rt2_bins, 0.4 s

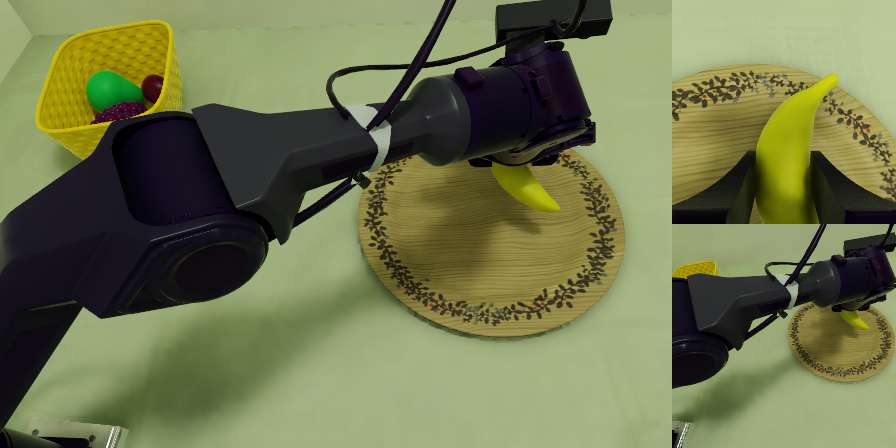R 356 -457 71, 54 -11 -84, -8 -99 8, 35. Camera -31 -333 511, 54 12 -83, 5 -99 -11

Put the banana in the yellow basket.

0 134 167 148 135 130 117 255
